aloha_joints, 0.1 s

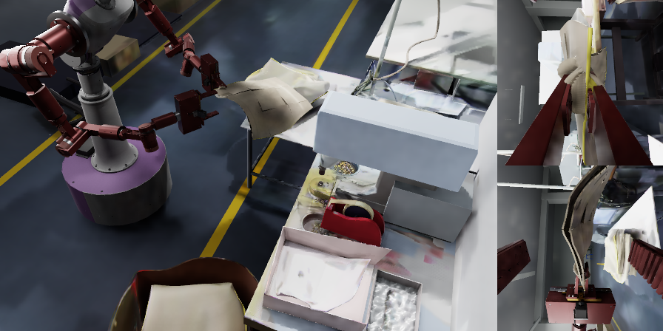R joints 144 -96 -86 -90 74 60 17, 666 -51 134, 58 82 0, -1 0 -100, 92. L joints 30 69 -31 -107 40 29 23, 652 72 129, 82 -57 -5, -4 3 -100, 9. Base. Camera 1290 -1253 1058, -27 68 -69, 93 37 0
[0.526, 1.200, -0.548, -1.864, 0.695, 0.498, 0.406, 0.10, 2.521, -1.679, -1.496, -1.577, 1.298, 1.051, 0.295, 1.00, 0.000, 0.000, 0.000]

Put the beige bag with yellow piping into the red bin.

[0.526, 1.200, -0.548, -1.864, 0.695, 0.498, 0.406, 0.00, 2.590, -1.715, -1.549, -1.487, 1.269, 0.984, 0.286, 1.00, 0.000, 0.000, 0.000]
